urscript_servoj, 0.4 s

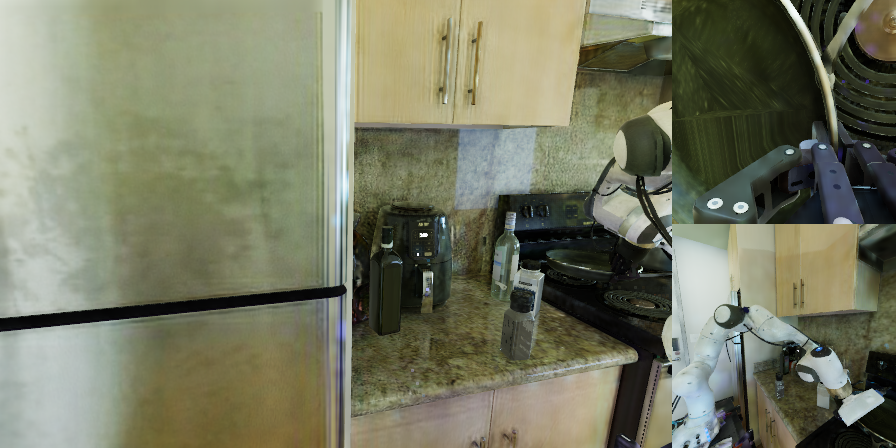R joints -22 25 -27 -111 48 155 -145, 491 -523 126, 41 -25 -88, -75 45 -48, 9. Camera -167 661 530, 91 -36 -22, -37 -93 0
servoj([-0.3766, 0.4402, -0.4691, -1.9393, 0.8416, 2.7042, -2.5317])
rq_move(230)

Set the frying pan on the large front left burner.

servoj([-0.2034, 0.4397, -0.5922, -2.0200, 0.7462, 2.8377, -2.1718])
rq_move(255)
